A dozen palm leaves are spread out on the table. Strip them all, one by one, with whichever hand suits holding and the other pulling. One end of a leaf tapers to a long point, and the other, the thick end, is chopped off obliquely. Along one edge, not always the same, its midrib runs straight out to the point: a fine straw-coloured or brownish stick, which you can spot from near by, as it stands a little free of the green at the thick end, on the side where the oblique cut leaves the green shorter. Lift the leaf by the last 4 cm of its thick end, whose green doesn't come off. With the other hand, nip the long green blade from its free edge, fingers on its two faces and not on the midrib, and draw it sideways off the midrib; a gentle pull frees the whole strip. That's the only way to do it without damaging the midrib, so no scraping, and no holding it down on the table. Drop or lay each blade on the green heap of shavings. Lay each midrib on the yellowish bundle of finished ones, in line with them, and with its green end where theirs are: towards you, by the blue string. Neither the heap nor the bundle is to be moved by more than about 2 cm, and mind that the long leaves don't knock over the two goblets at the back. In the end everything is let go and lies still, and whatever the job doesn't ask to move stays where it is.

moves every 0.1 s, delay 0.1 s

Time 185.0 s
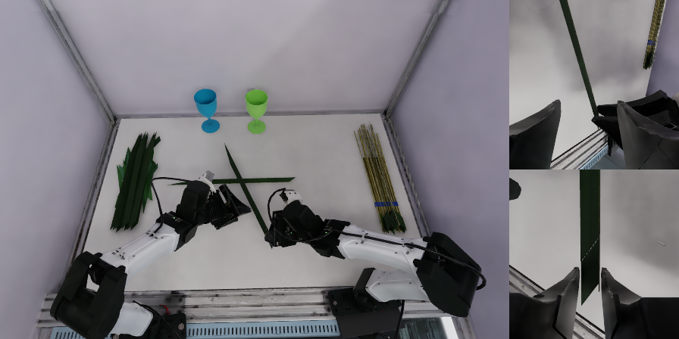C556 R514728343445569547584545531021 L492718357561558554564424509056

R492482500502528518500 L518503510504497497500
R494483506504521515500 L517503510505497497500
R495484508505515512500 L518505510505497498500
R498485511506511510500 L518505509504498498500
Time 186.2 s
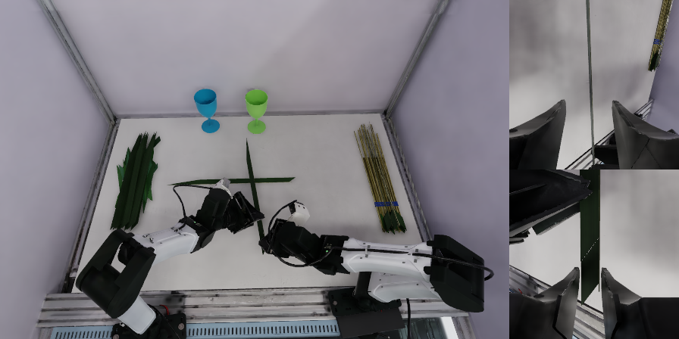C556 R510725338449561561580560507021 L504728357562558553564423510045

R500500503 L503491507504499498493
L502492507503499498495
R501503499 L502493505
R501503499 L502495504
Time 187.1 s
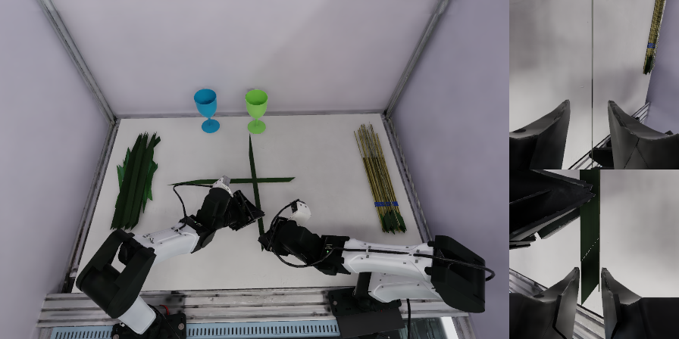C556 R510724339449558564579561507021 L504726358562556555562422508037

R500502498
R500501498
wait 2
R500501499499500500490 L500501499500500500482
L499501499500500500482
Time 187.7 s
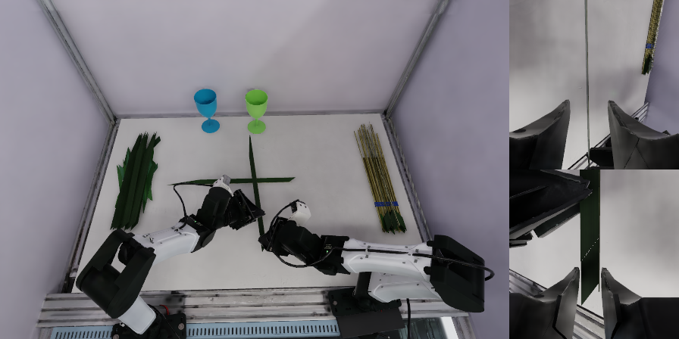C556 R510724339450558564579561507021 L505725359562555556562422508034

L499501499500500500469
L499501499500500500481
L499501499500500500489
hold
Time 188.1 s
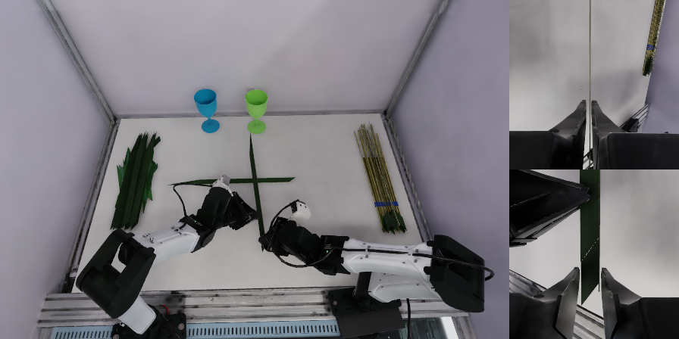C556 R510724339450559564579561507021 L504725359561556556562422509002

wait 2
L497499497499502501499
L493498495498502501499
L485492493498503502499
L477487492498504502499
R517504501502498493490 L459487494501506506499
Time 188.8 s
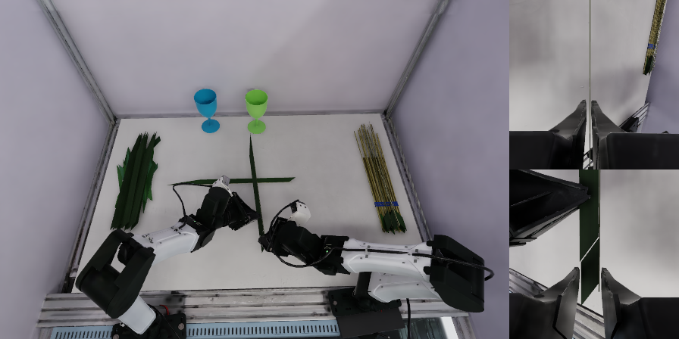C556 R509724339449559563578562506021 L503725358562556555562422510002

R536509502503496485490 L445491496504508510499
R559510504504495480490 L428496498506509515499
R575507508506494478490 L418504494505510517499
R583504510507493478490 L413511490502511519499
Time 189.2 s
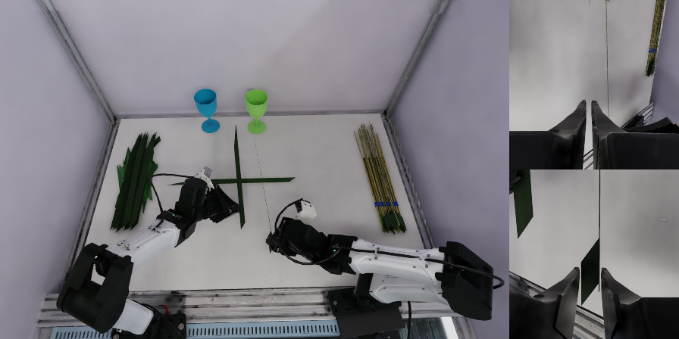C556 R518725340453562563583555509021 L487719363559556558567426505002

R585504509507491478490 L413512489501511518499
R584505511507490478490 L416512489500511518499
R582505512507489478490 L419506492501511517499
R579504515507489478490 L420499498502511516499
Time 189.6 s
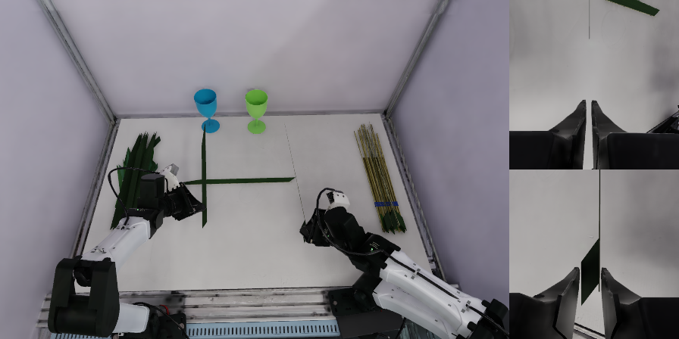C556 R544721346464562569590541510021 L458722365549564558578438503002

R575501518508489478490 L420499501502511516499
R576499521508489477490 L420506500499510515499
R578493526510490477490 L421512497497509515499
R583491531510492476490 L422515497496509514499
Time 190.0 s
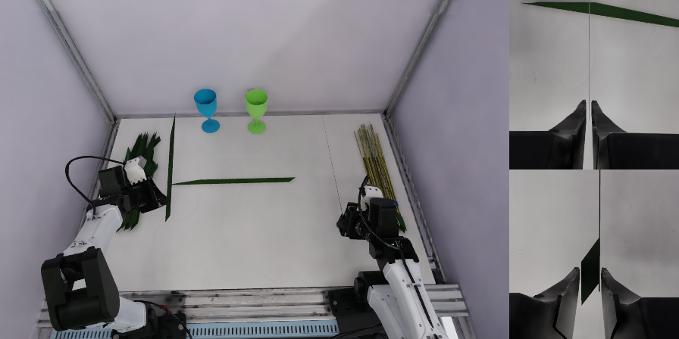C556 R570724352480566572597525505020 L433720370540568562586450499002

R587491534510493475490 L423514499497508513499
R582494535510494476490 L428516502497507512499
R579496535510495477490 L433518503497506510499
R562499530509495482490 L451520500496505506499
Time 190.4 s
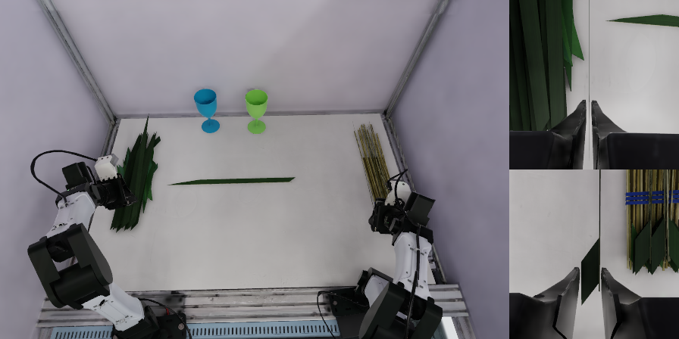C556 R596728356494572569600509499021 L406724373529574561593463500002

R549501526508496486490 L465522498495504503499
R531500520507497491490 L482519494495503500499
R520499515506497494490 L492516493495503499499
R513493513507497495490 L498509493496502498499
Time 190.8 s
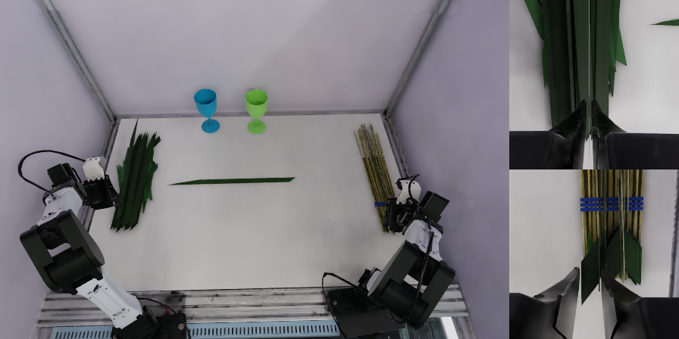C556 R611735360500574568600500500021 L391731376526577559595469499002

R510490511507498495490 L499504493497502498499
R508489510506498496490 L499501494497501498499
R507489509506498496490 L499501494497501498499
R507490509506498497490 L500501493497501498499
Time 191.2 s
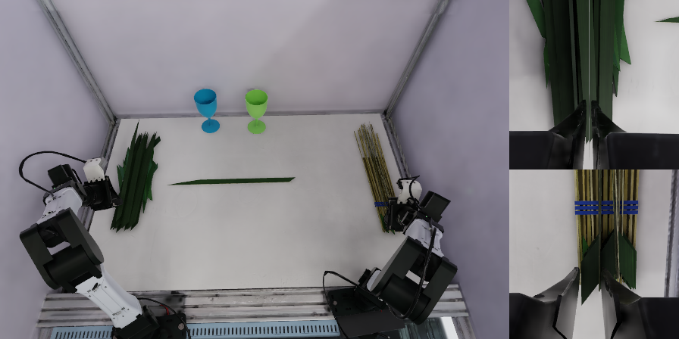C556 R612735361501573568600498500021 L391732376526577558595469498002

R507490509505498497490 L501502493497501498499
R506490508505499497490 L502503493497501498499
R504492506504499498490 L502502495498501498499
R503494504503500498490 L502501497
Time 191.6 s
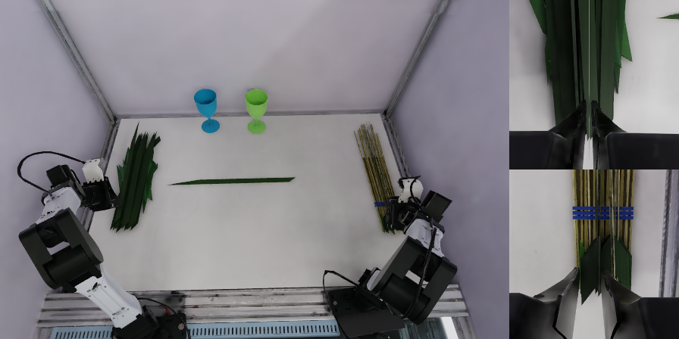C556 R613734362501571570600497501021 L390732374526578557595469498002

R502496502
R501497501
R501498501 L501498501
L501498502
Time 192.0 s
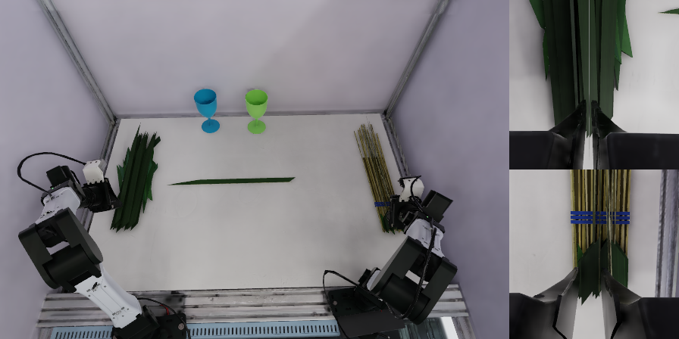C556 R614733363502570572600496502021 L391733373527579556595468499002

L501498502
L501498502
hold
hold
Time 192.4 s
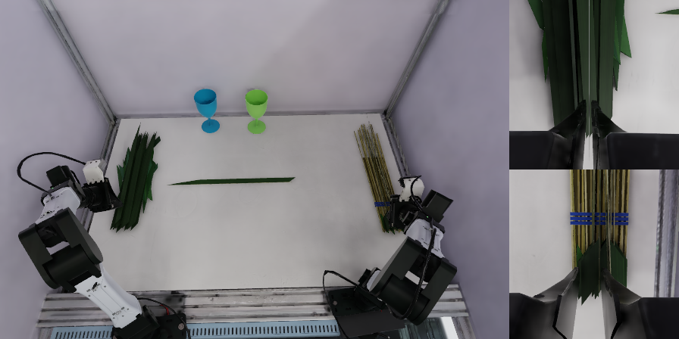C556 R614733363502569572600495502021 L391733373528578556595468498002

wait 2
R498508498497500502490 L501507500498500499499
R497515496494500504490 L501514499496500498499
R496518495493500505490 L502518498495500497499
R496520495492500506490 L503519496495500497499
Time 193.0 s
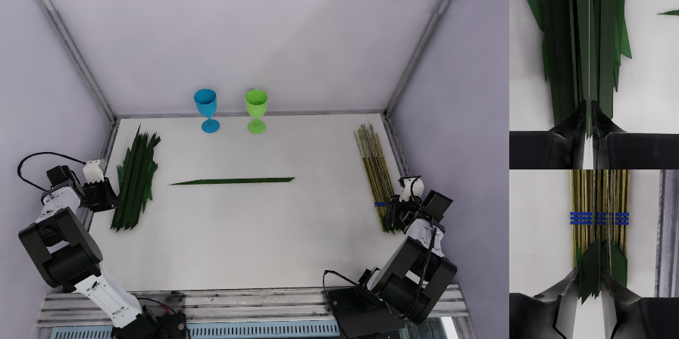C556 R614734363502570571600496502021 L391734374529578555594467498002

R496515495494500504514 L503513496496500498516
R497510496496500503507 L502507497498500499516
R497508496497500502505 L502504498499500499514
R497507496497500502500 L502504497
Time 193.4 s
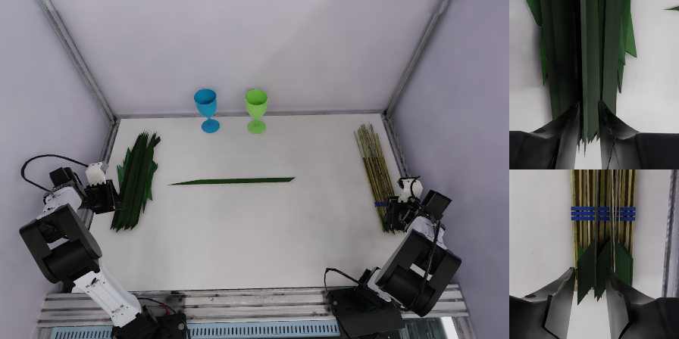C556 R614736362500572569600499502029 L391737373530579553594465499017

R497507496497500502500 L502504498
R497507496497500502500 L502504497
R497507496497500502500 L502504497
R496508491490501502500 L502504498498500500510
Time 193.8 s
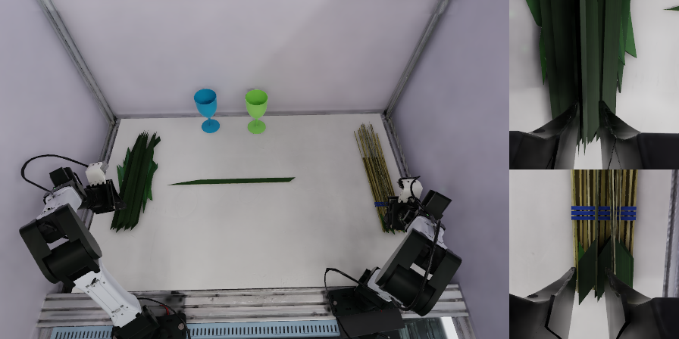C556 R613737362499573568600499502027 L391737373530579553594465499017

R496508486483502502500 L502504497498500500510
R495503489480501502500 L502503497498500499509
R493499492480499502500 L503500496
R486491497486494501509 L504492494497499499509
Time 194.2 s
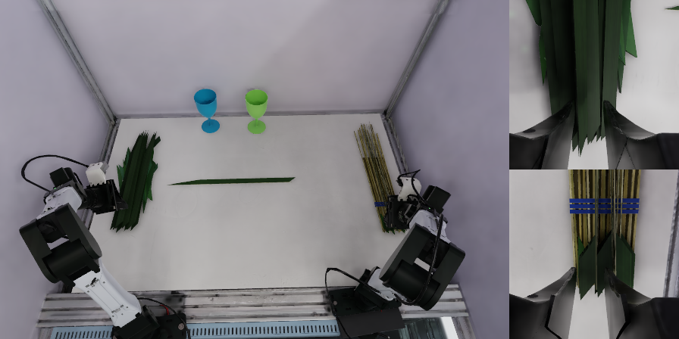C556 R613737362498580560600501502027 L391737373530579553594465499028

R480485501492490501509 L505484493496498499508
R466482509497480500507 L509471490496495502506
R456481517501472499500 L512458488495491505500
R443483524504464499500 L518446483496487509500
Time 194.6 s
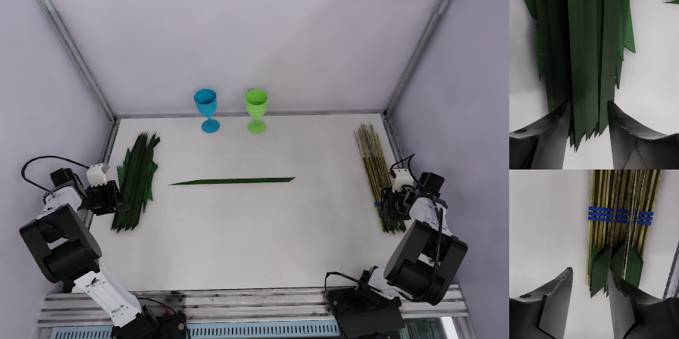C556 R608733365492584554599501513035 L392736371531581550593463502036

R436487527505460501500 L526440480497485512500
R432493528505459502500 L534448473495482513500
R431499528504458503500 L537459467492480513500
R430503527504457504500 L537469463490478513500
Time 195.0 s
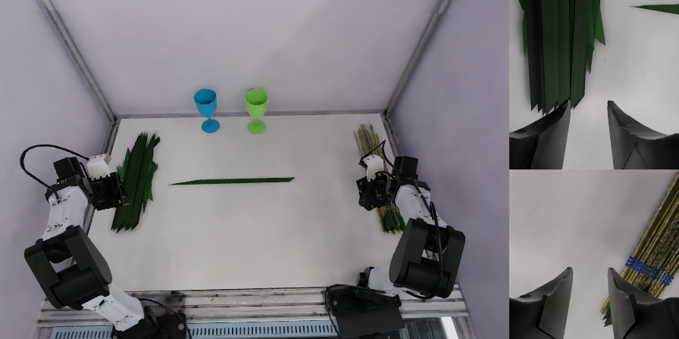C556 R590729375472581551587498550035 L401719368518583553596473510036

R429503528504457504500 L536474461489477513500
R428504528504457505500 L534475459490476514500
R427506526503457506500 L533475458490475514500
R425509524501457506500 L533477458491475515500
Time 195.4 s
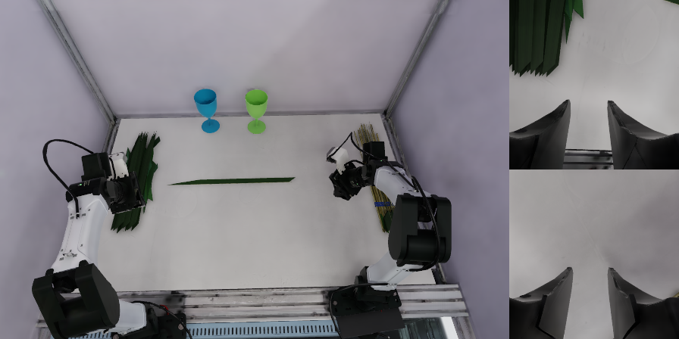C556 R569731386452579538559497581035 L416710360502588548596486523036

R424512523500457507500 L533478458491475515500
R425515522499460506500 L530476464493478515500
R428517520498464506500 L527472470496479515500
R442515514498473505500 L519471480500483512500
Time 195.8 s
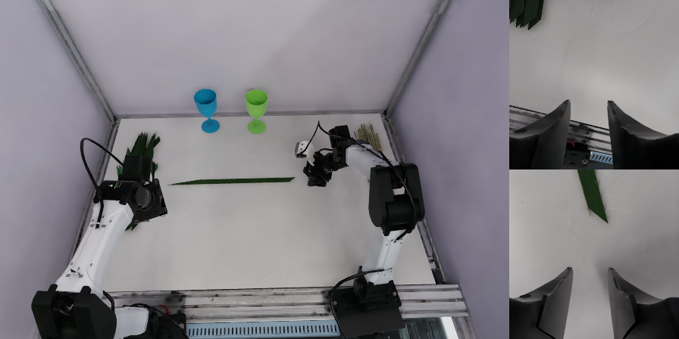C556 R546736399438577517522496597035 L432705349487592538594499534036

R453513509497480505500 L514476486501486510500
R470508500497488504500 L505484492501489508500
R479505497496492503500 L500488497501492508500
R489502492496495503500 L495491499502494507500
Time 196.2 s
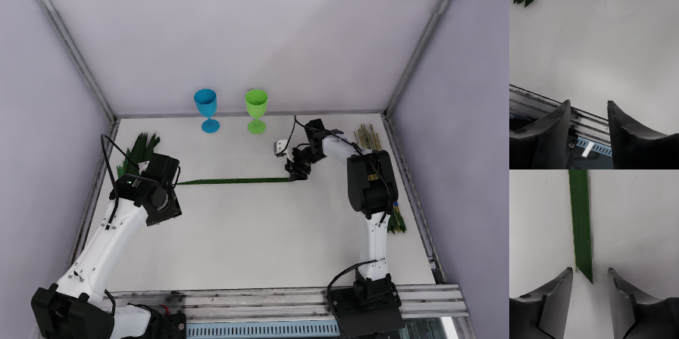C556 R532740405435575506504495600035 L440700345481591536592504539036

R493500491496496503500 L493491500503495506500
R495500490496497503500 L492491501503495505500
R496500490496497503500 L492491502504496505500
R495500490496498502500 L492490502504496505500
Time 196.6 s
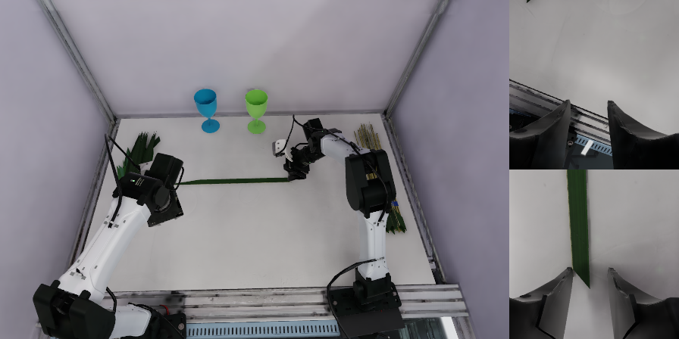C556 R531741406434575505502495600035 L441700345478591534591506541036

R495500490496498502500 L492491503504496505500
R496500491496498502500 L493491503503497504500
R498500493497498502500 L494494502503498503500
R498500496 L496497500
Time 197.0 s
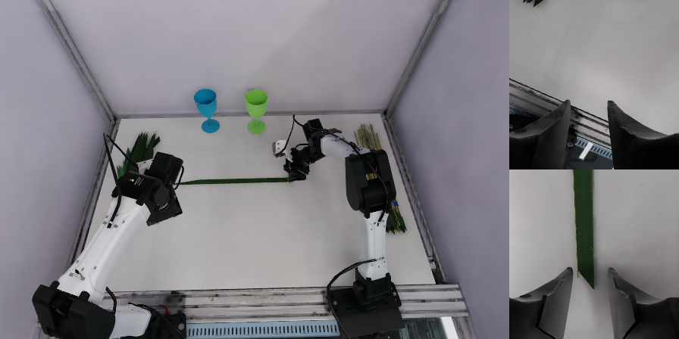C556 R531741405433574502501498600035 L440698345475590536590507544036

L498499499
hold
hold
hold
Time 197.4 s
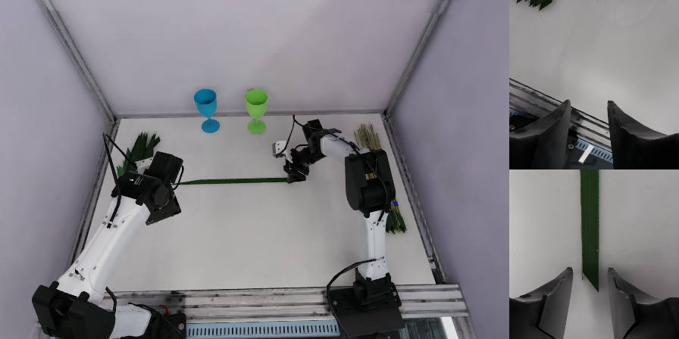C556 R530741404432574500500499600035 L439697346473589537589509545036

R501505500499501499500
R502510499
R502513498497501499500
R502514498497501499500
R502513498497501499500
R501511498 L500502499
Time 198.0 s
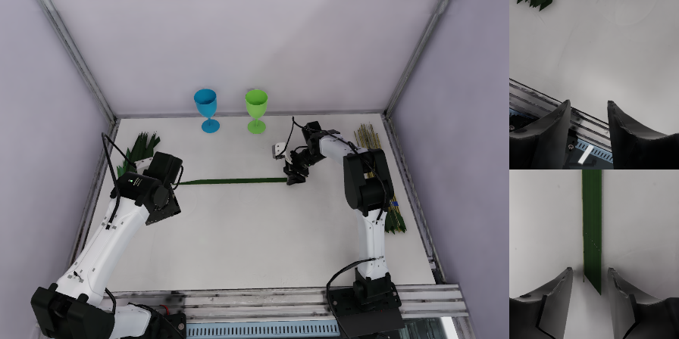C556 R530744403433574498500502600035 L439697345473589537589508545036

R501510498498501499500 L500502499
R501511498 L501502500
R502514497497501498500 L500502499
R502517496496501498500 L500502499
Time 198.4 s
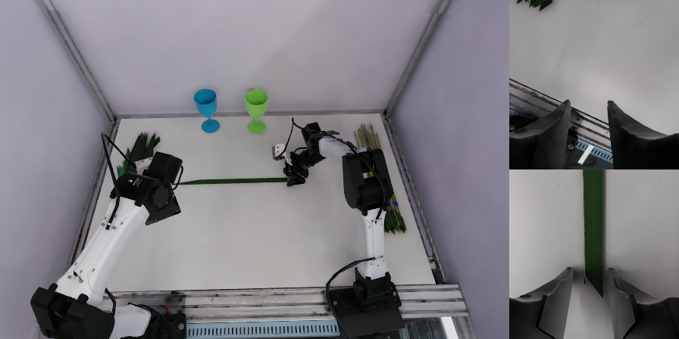C556 R530745403433574498500503600035 L439697345473589537589508545036

R503518496496501498500 L500502499
R504520495496501497500 L501502500
R505520494496501497500 L501502500
R505521493495501496500 L501502500
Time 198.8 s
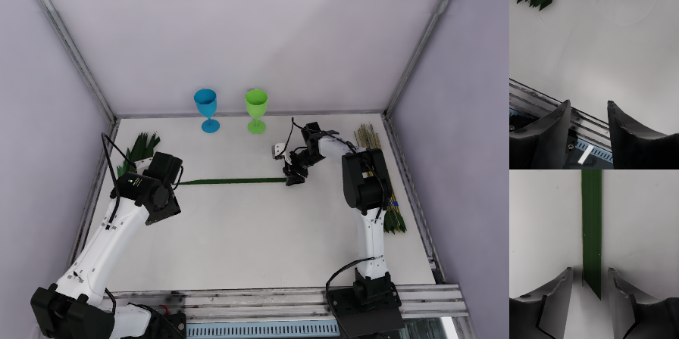C556 R530745403432573497499503600035 L439697345473589537589508545036

R505520493496501496495 L500502500
R506521493496501496495
R506521492495501496493
R507521491495501496493
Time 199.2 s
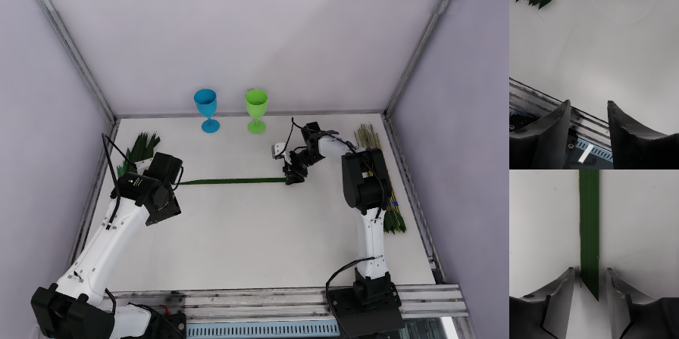C556 R529745404431573498499502600031 L439697345474589537589508545036

R507520491495501496493
R507520490494501495493
R507520490494501495493
R507520490494501495493
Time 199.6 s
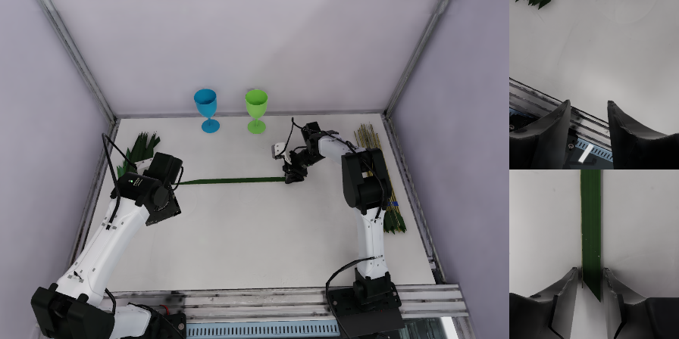C556 R529745404431572498499502600023 L439697345474589537589508544036

R508520490494501495493
R508520490494501495493
R508520490494501495495
R508520490495501495495
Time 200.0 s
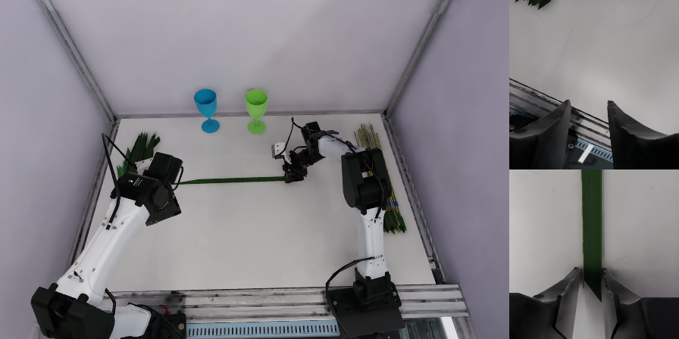C556 R529745404431572498499502600021 L439697345474589537589508545036

R503500493497501504506 L500500500499500501521
R499480495499501514500 L500500500499500501521
R500469499507504516500 L503501500500497501515
R500457502515508518500 L505503500500494501500
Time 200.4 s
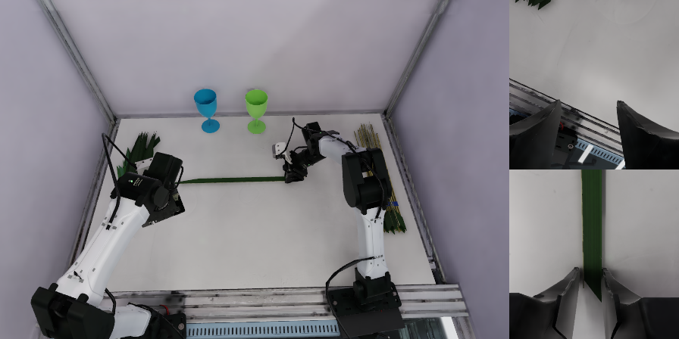C556 R529745404428570498499502600021 L439697345474589537589508544056

R497448493521517513500 L511504501500491501500
R492438491526524511500 L514505502499488502500
R485434484532531507500 L517505503499486502500
R479436480535536503500 L520501505500485502500
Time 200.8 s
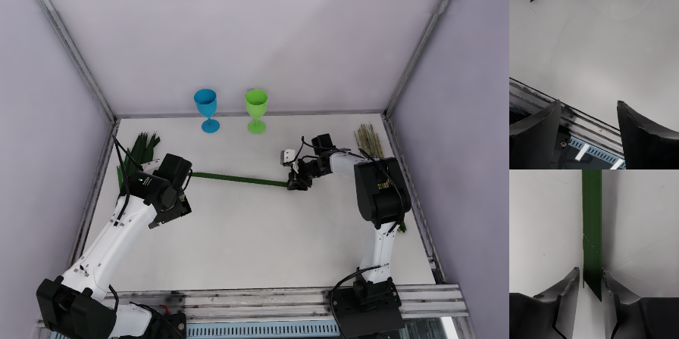C556 R530739394423563513512494599021 L444700345472590534588509547056

R476449471534537498500 L521496506502484502500
R479458469532539495500 L521494506502484502500
R485463474532538494500 L521495506502483503500
R490466477531538493500 L521496505501483503500
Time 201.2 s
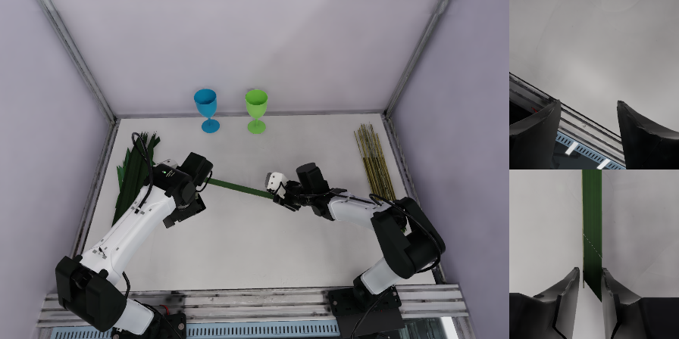C556 R521731377432562539527471592021 L451701346469590531583510554056

R493465480532537493500 L521497505501483504500
R495464481532536493500 L521497504501484504500
R496465478534534491500 L520497504501484504500
R495468475534533488500 L520498504501484504500
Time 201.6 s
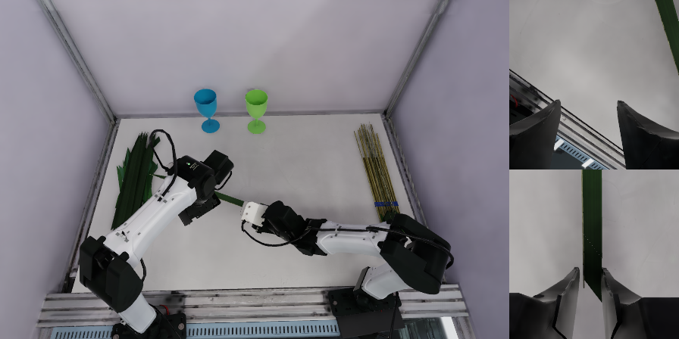C556 R510728359451557566534443575021 L461703349465590526576511564056

R492470473535530484500 L520499504501485504500
R490469472536527482500 L520501504501485504500
R492468474537523481500 L520505504501486504500
R493469476537519480500 L519508505501487503500
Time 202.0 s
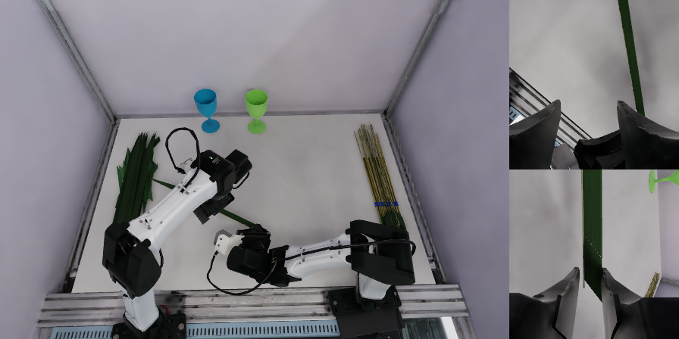C556 R499726346471545584526419553021 L470704351462590522568511572056

R495471481534514481500 L516513503501489503500
R495472483532510482500 L513516502501491502500
R497474489528507487500 L508516501501493502500
R497475493524505492500 L505515502502495501500
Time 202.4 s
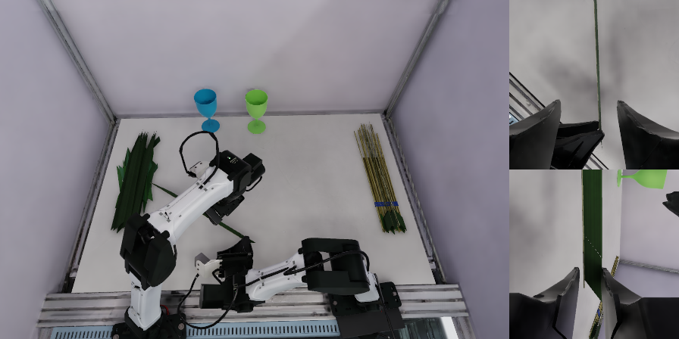C556 R492726337486530594508405532021 L476709352459589520563512577056

R499476497519503497500 L501520500501496501500
R499477499515502500500 L498525497500497502500
R501477501513502502500 L496525494499498503500
R501478502512501503500 L496519495
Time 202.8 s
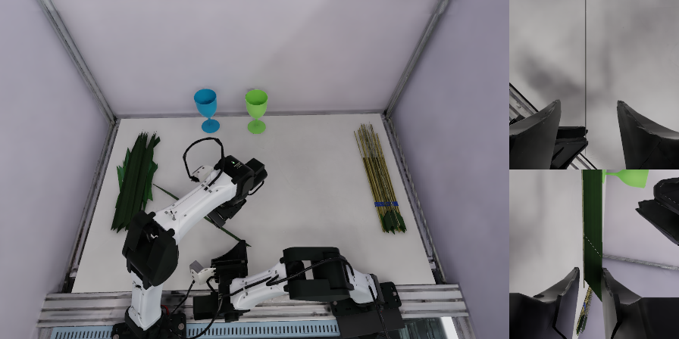C556 R490726335489523597500403523021 L477715352458589519561512578056

R501479502511501504500 L496512495500498502495
R501479503511501504500 L496506495500498502495
R501479503511501504500 L496501496500498502493
R501479502511501505500 L496499496500498502493
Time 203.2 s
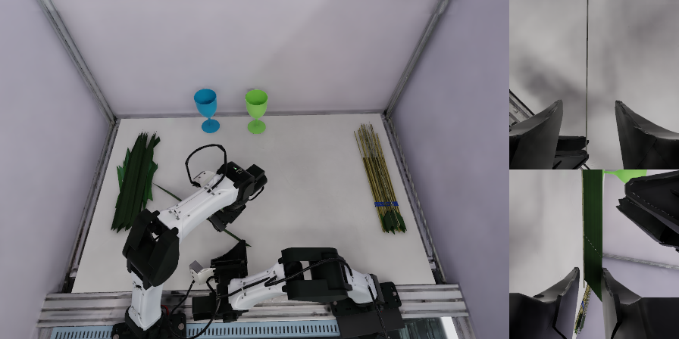C556 R491725335490522597500402522021 L477720351458589518561513578052

R500480502510500505500 L496499496500498502493
R499483502508500504500 L495499496500498502493
R499486501506500504500 L495499496499498502493
R500488501505500502500 L495498495499498502493
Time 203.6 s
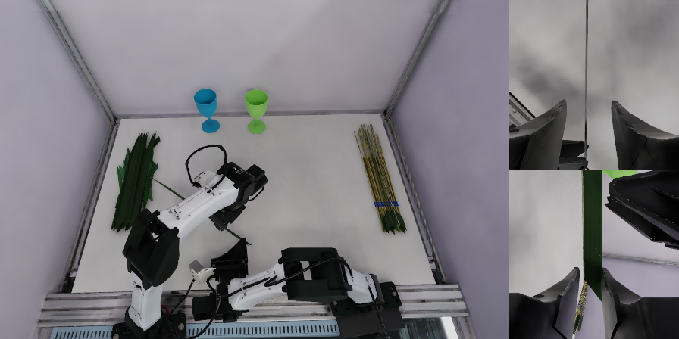C556 R491723335490517598501401517021 L477720351458589519561512578044

R500491500503500502500 L495498496499499502495
R500494500 L495498496
R500496500 L496498496
R500497500 L496498497
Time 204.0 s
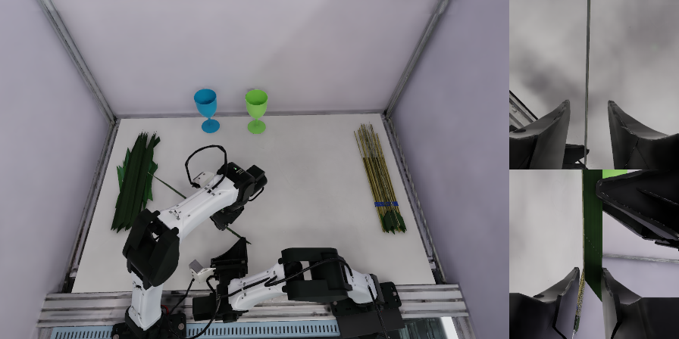C556 R491721336490512599501401512021 L477720350457589518560513579037

R500498500 L497498498
L498498500
L499498501
L500498501
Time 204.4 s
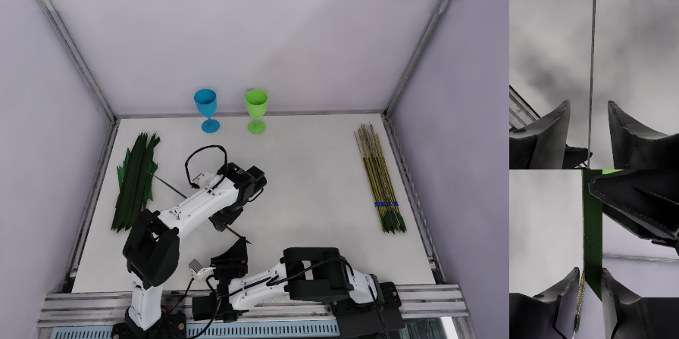C556 R491720336490512599503401512021 L476720349456588516559515579037

R500502500 L500498502
R500502500 L500498502
R500502500 L500498501
R500502500 L500498501
R500502500 L501498501
R500502500 L501498501
R500502500
R500502500
R500502500
R500502500
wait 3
R500502500499500500490 L501499501501500500482
L502499502501500500482
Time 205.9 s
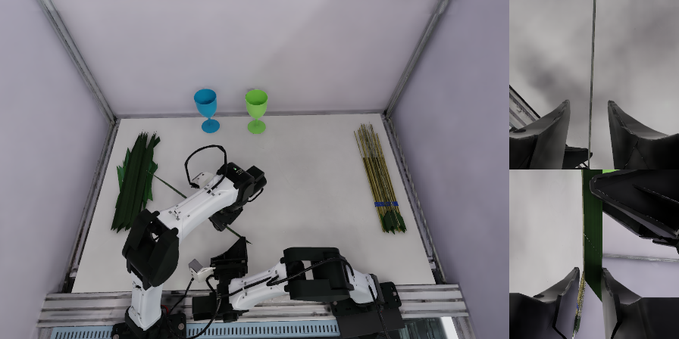C556 R491720335490512599503401512021 L476720350456588517559514579034

L502499502501500500469
L502499502501500499481
L501499502501500499489
L501500502
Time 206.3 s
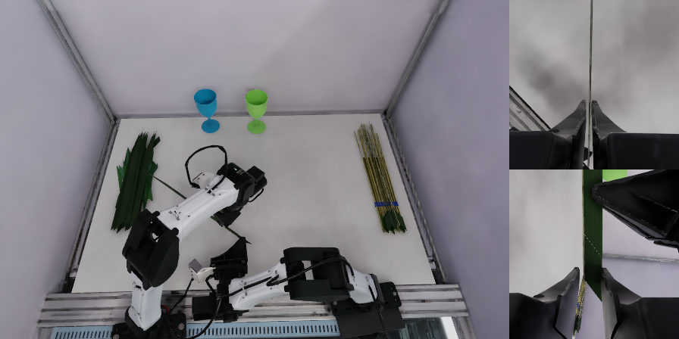C556 R491720335490512599503401513021 L476720350456588518560514579002

L501500502
L501500502
L499495500499500500499
L497490499498500501499
L499480503499500500499
L501471507500501499499
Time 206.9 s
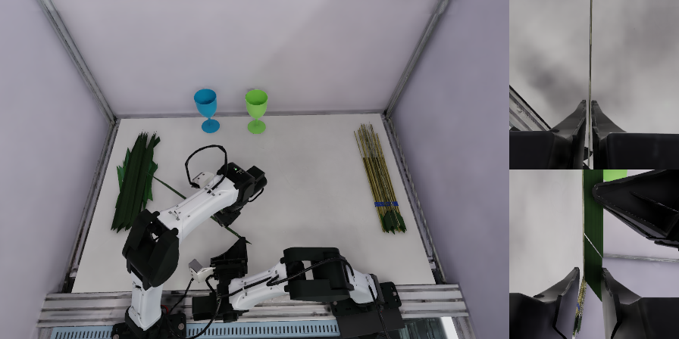C556 R491720335490512599504401512021 L476719350456588518560514579002

R512504504495503504490 L494476517505507499499
R524507509491505508490 L485487524508513499499
R543504517489509513490 L468499525509518501499
R556499524487511517490 L457502527510520501499
